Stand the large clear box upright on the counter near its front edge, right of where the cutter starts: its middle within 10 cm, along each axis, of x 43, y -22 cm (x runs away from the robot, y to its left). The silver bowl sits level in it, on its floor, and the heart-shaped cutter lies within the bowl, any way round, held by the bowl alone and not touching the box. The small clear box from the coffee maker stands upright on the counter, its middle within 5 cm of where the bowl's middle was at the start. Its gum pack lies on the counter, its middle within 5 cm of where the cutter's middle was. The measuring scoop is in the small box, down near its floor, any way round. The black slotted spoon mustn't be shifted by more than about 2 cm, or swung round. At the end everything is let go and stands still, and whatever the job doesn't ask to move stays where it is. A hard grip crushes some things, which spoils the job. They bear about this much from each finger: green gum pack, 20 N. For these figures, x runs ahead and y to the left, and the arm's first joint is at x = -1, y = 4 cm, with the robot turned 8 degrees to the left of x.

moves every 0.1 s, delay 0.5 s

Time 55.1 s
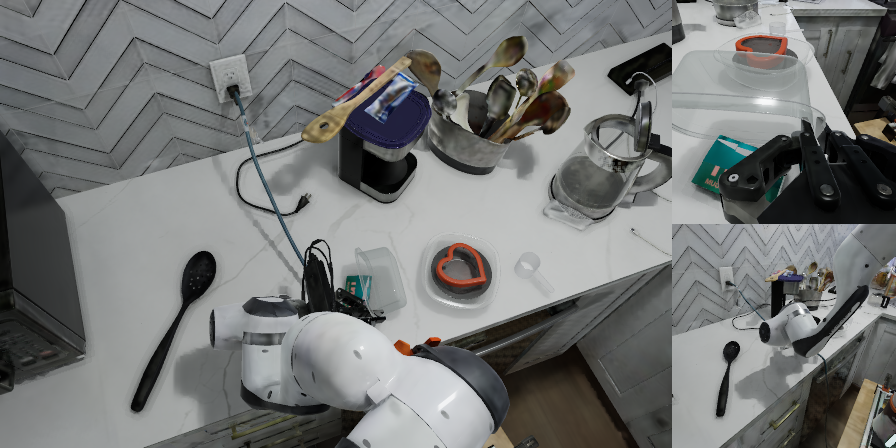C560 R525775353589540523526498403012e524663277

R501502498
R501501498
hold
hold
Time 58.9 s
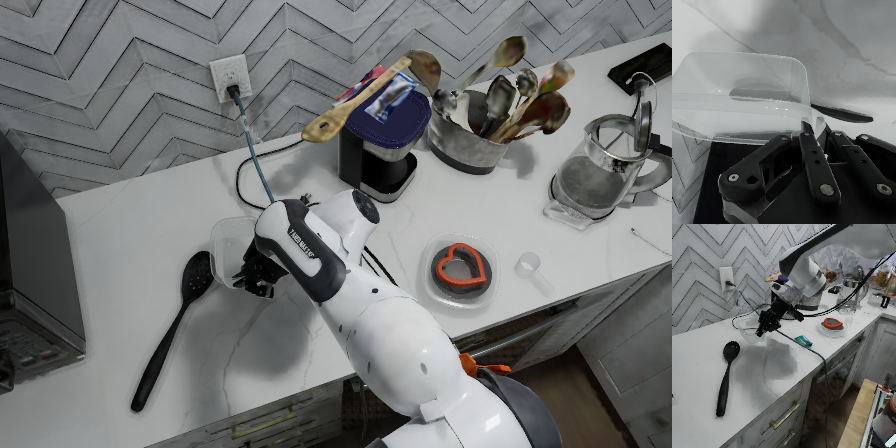C560 R452762366430571493515505401012e532660271

R507508505503502497490
R506508504503501497490
R507508504503501498490
R506507502
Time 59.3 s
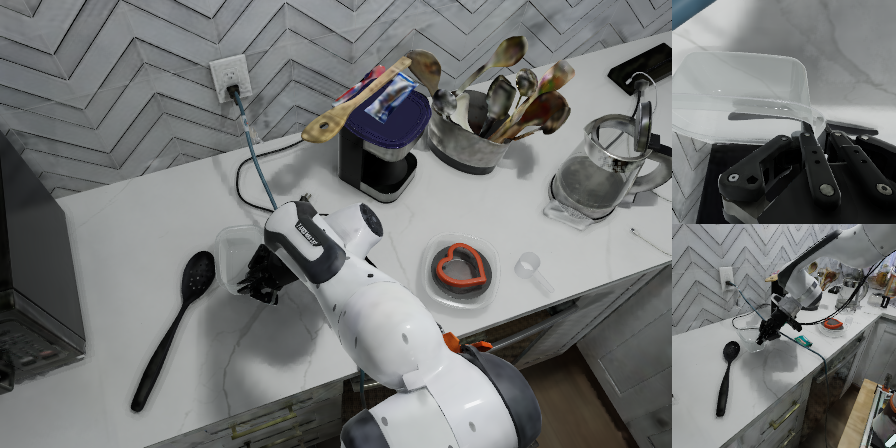C560 R452772367428569492515505401012e529662278

R506507501
R504505499
R502503499
hold
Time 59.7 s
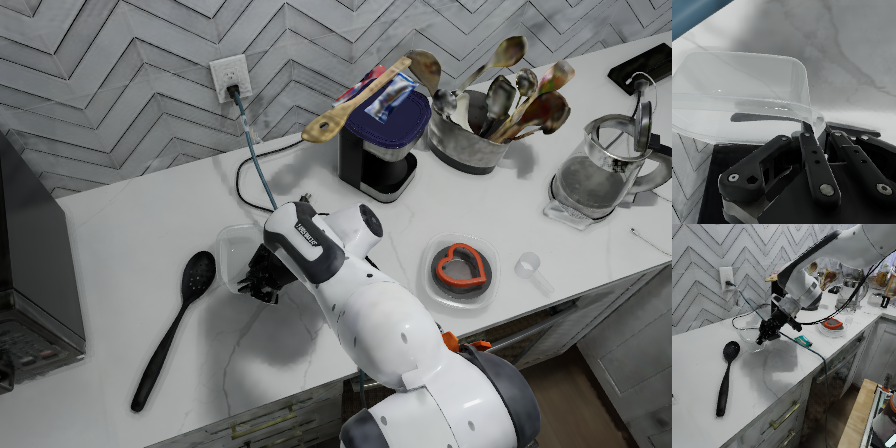C560 R452772368428569494514506401012e529662278

hold
hold
R500500499499500500520
R500500499499500500520
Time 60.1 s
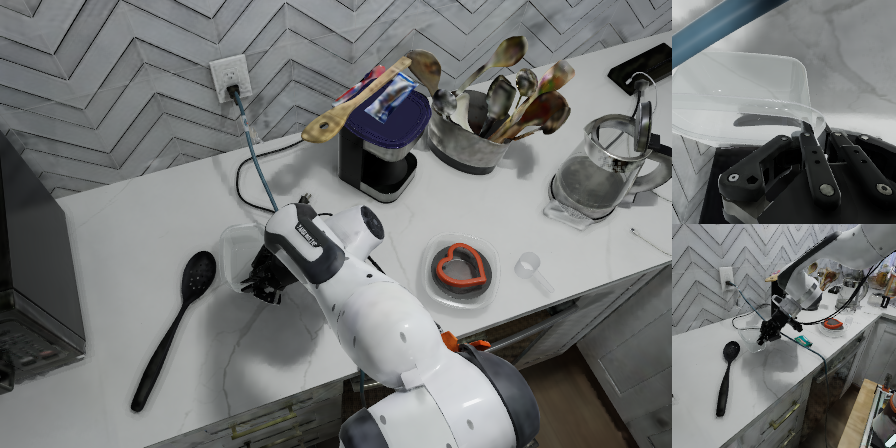C560 R453774368429570495514507401012e529662278

R500500499499500500520
R500500499499500500511
hold
hold
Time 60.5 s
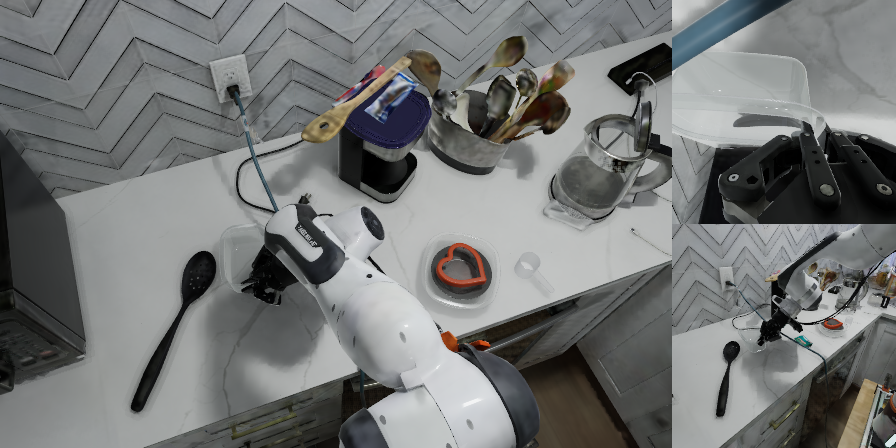C560 R453774368429570495514507401012e529662278

hold
hold
hold
hold
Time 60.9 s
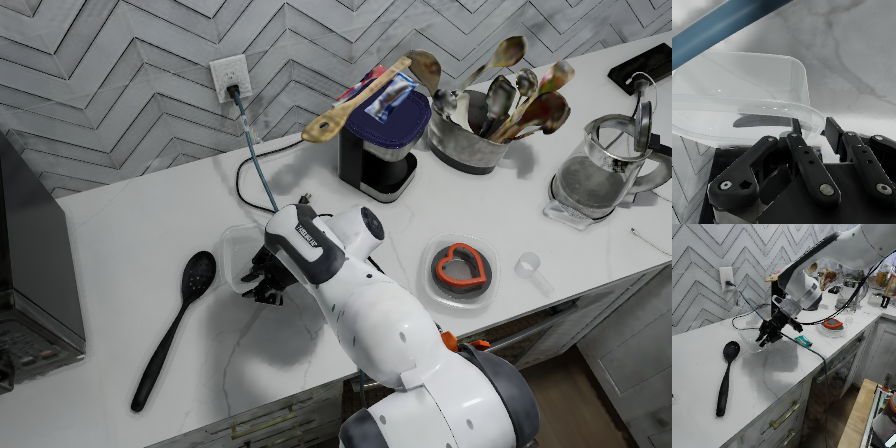C560 R453774368429570495514507401032e529662278

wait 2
R502489500
R503479500
R510458501500500499500
R516438501500501499500
R539439503499505496538
R560447504497510494538
R578468504496513491535
R587486501494515489527
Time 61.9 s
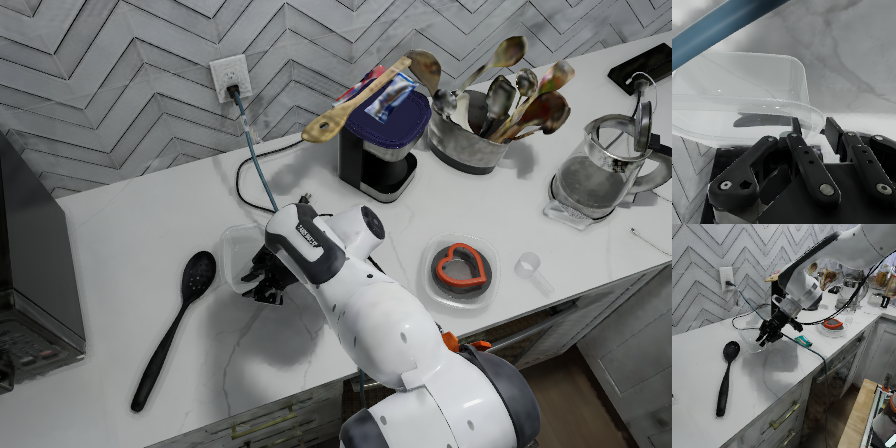C560 R454773368429570495513506401032e530662277

R589498499493516488518
R588502499493516488509
R586502500493517488500
R586501500493517488500
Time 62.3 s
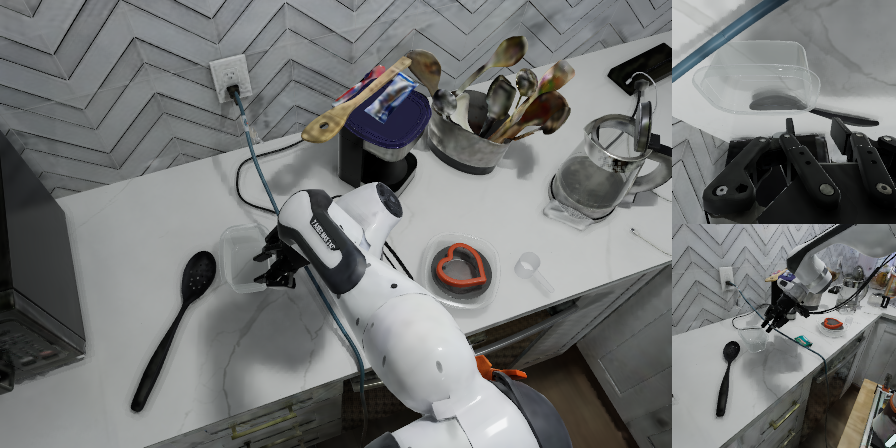C560 R464758372432573498507504400048e535659269

R585500501493517488500
R585499501493516488500
R584499502493516487500
R584498504493516487500
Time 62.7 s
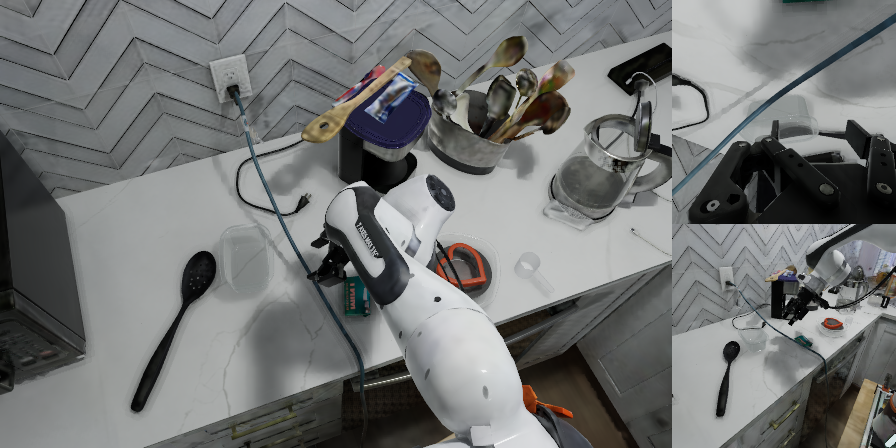C560 R492757375442581504490498401071e541658263

R584496507494517487500
R585496510494517488500
R586498511493517488500
R587500513492517487500
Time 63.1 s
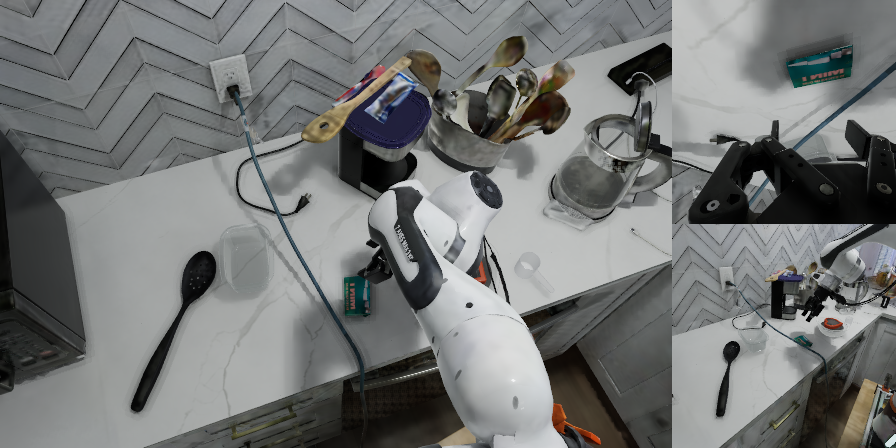C560 R519759377454588508471494404071e544658260

R587502514492516487500
R587503516491516487500
R587503516491516487500
R588503516491517487500
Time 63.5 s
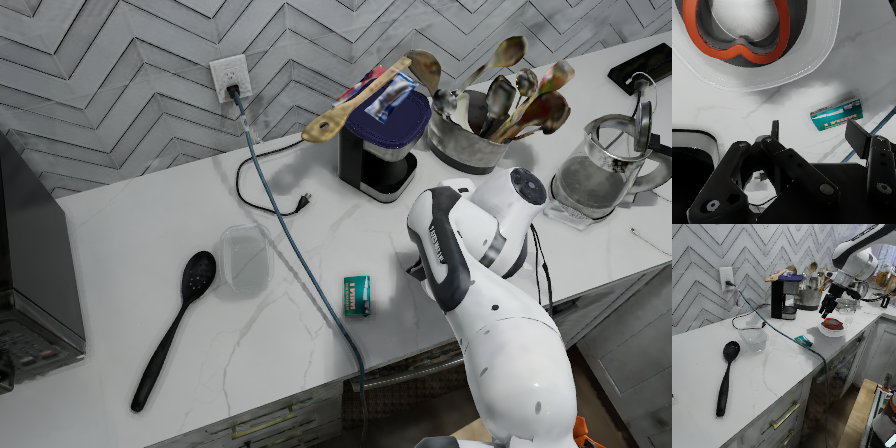C560 R545759378467594510453493412071e545658261

R579502516492515488500
R571502515493513489500
R561501514493511490500
R556500513493510491500
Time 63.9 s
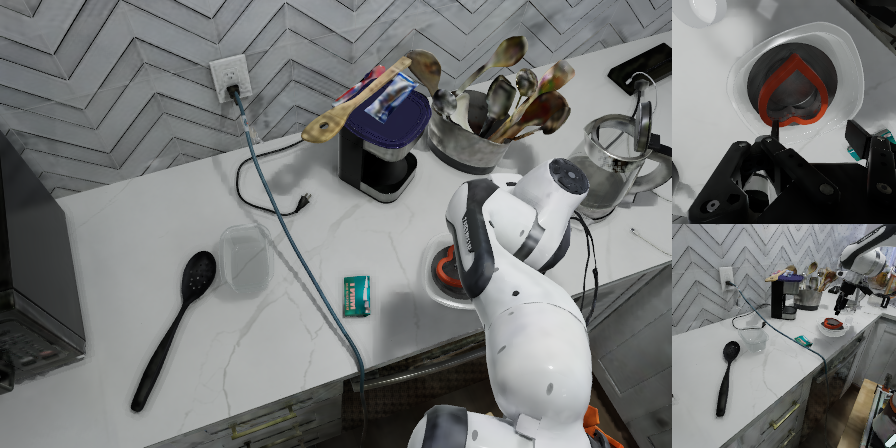C560 R571760380481598509437495422071e547659267

R539499510495507493500
R524498508496504496500
R512497506497501497500
R506496505
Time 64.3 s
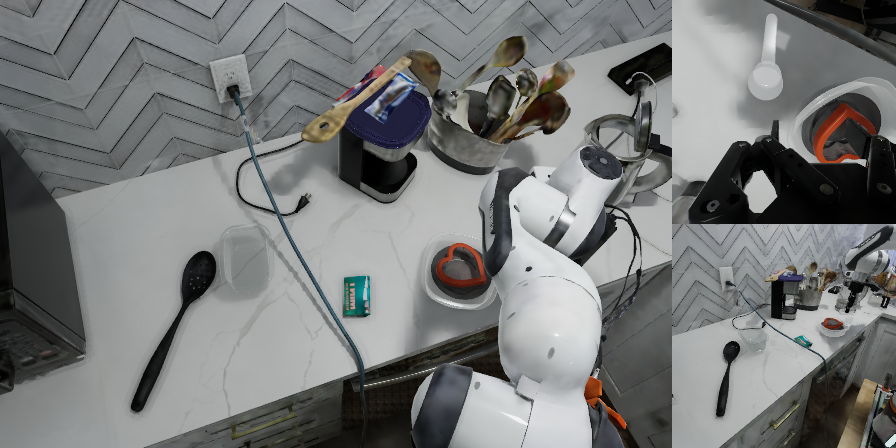C560 R594762383493600505425498434071e549661276

R504495503
R504496503
R503497503
R502499502
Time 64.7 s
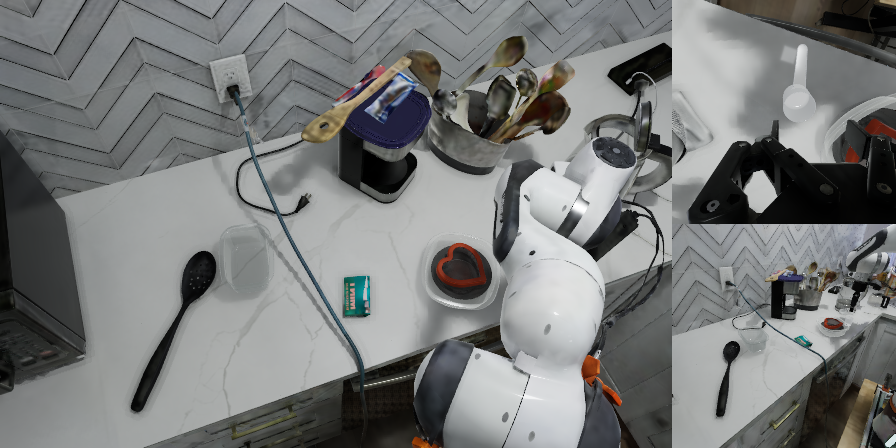C560 R605763385498600502420500439071e550663283

hold
hold
hold
hold
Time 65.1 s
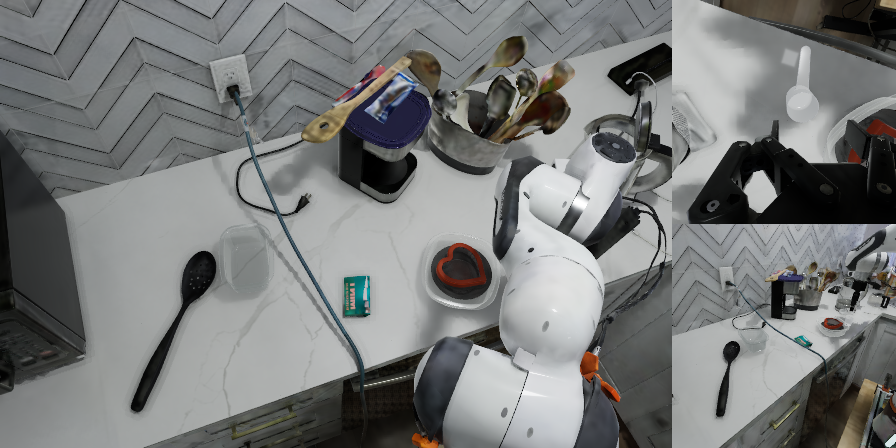C560 R606762386500600500421500439071e550664284

hold
hold
R500506499
R500514499
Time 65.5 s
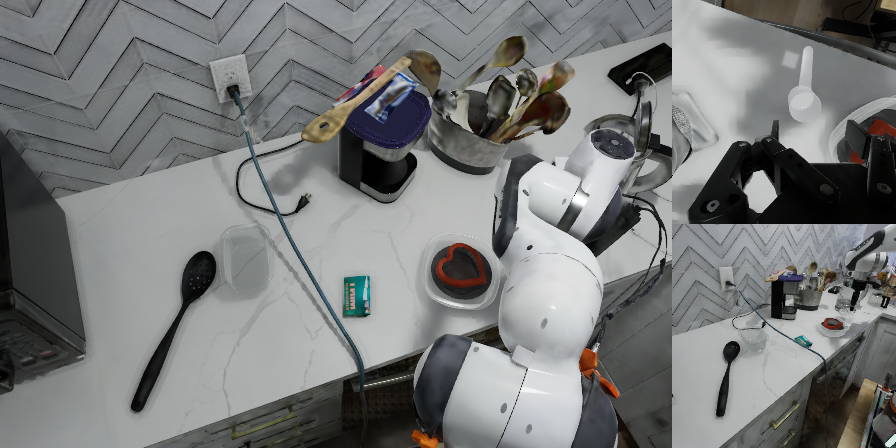C560 R606762386500600500421500439071e550664285

R501527498
R501539498
R501542500
R500541501503500501500
R499533502504500501500
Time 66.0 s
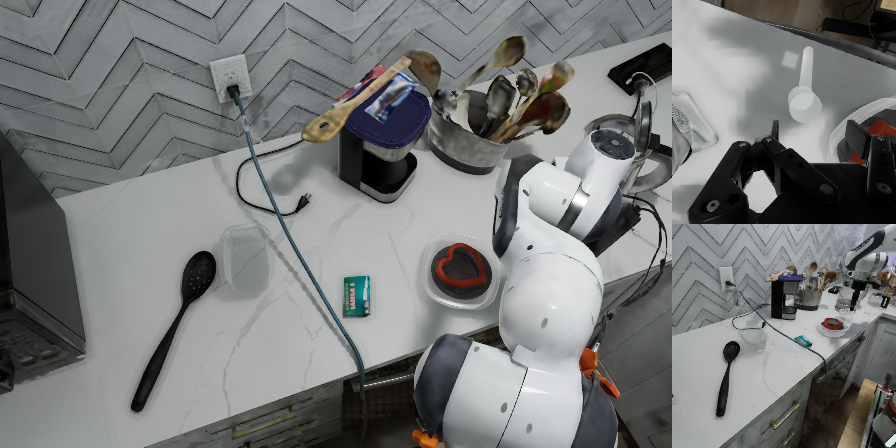C560 R607762386500600499421500439071e550664285

R499526503504499501500
R499516503504498501500
R499509503505498501500
R499505503505498501500
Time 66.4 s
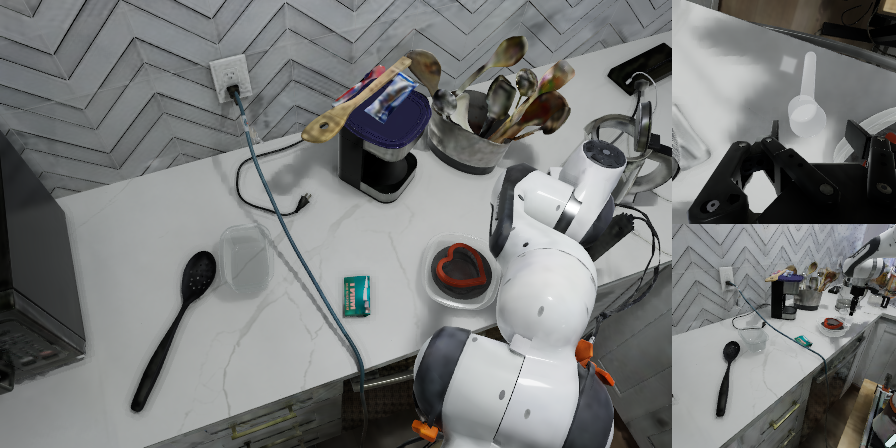C560 R607771385501600496420499440071e550666288

R498503502505498501500
R498503501504498501500
R498503501504498501500
R498502500504499501500
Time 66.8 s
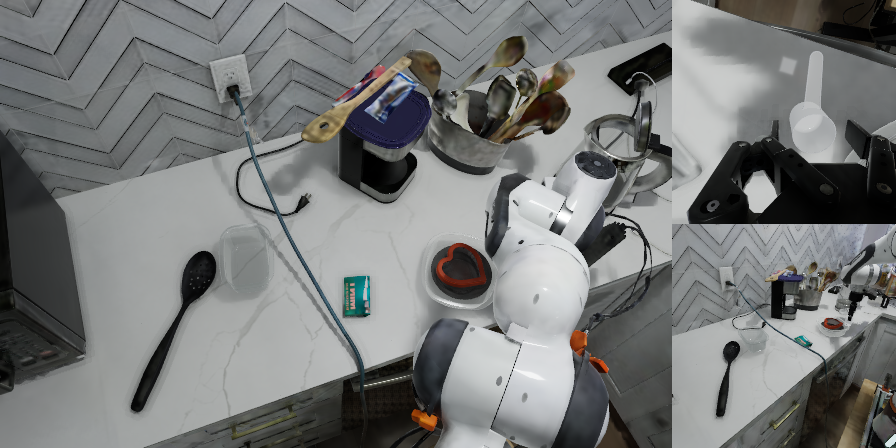C560 R607778385501600496420498441071e551667291

R498501499
R498499498
R498497498
R498496498
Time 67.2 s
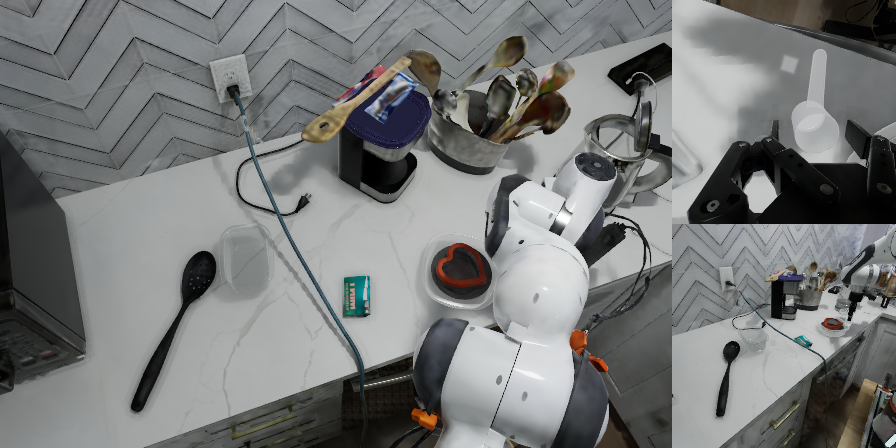C560 R607779386501600497420499440071e551668291

R499497499
hold
hold
hold
